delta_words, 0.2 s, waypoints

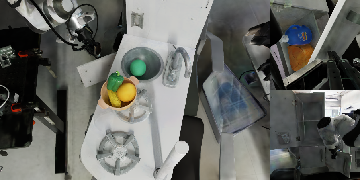R -162 897 620, 43 77 -47, -62 63 47, 0. Camera 1038, 0 89 46, 100 0 0

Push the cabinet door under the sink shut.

R right 36 up 4 near 61 tipaway 11 cw 14 tipright 9
